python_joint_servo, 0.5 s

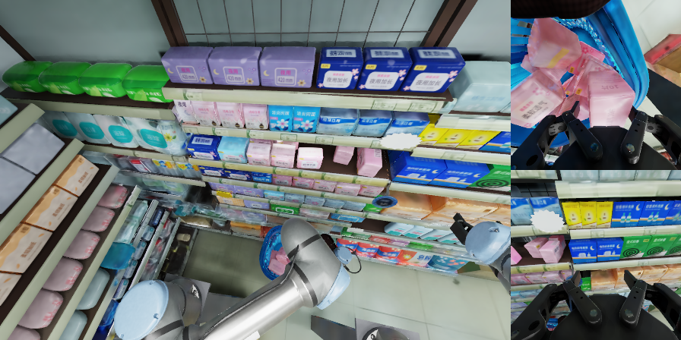R joints -110 -82 -138 -166 -103 173, 382 -520 147, 90 -8 -42, -9 -100 0, 87. L joints -139 -187 -67 -35 88 -5, 236 -188 -533, -24 24 -94, -71 -70 1, 88. Camera 73 -4 764, 52 19 -83, 20 -98 -10
right.servo_j([-1.920, -1.428, -2.404, -2.896, -1.805, 3.017])
right.gripper.move(0.087)
left.servo_j([-2.434, -3.264, -1.176, -0.616, 1.543, -0.079])
left.gripper.move(0.088)

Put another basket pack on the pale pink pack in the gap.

left.servo_j([-2.434, -3.264, -1.177, -0.615, 1.543, -0.079])
left.gripper.move(0.032)
